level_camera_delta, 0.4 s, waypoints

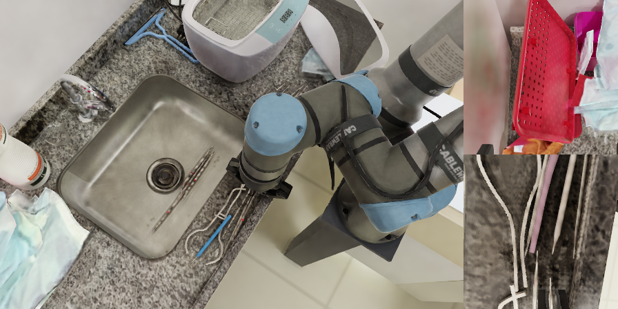R 53 720 203, 0 100 0, 89 0 -46, 8. L -379 336 -182, -42 87 28, 55 0 84, 88. Camera 874, 0 93 36, 100 0 0

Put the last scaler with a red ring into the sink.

R504521508500499500499
